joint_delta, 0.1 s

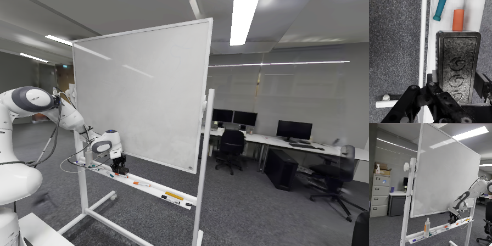R joints -123 -21 132 -134 38 156 64, 557 56 84, 20 1 -98, 98 8 20, 51. Camera -76 -698 669, 92 34 -19, 36 -93 8

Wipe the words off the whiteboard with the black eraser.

R475481517503517482479463
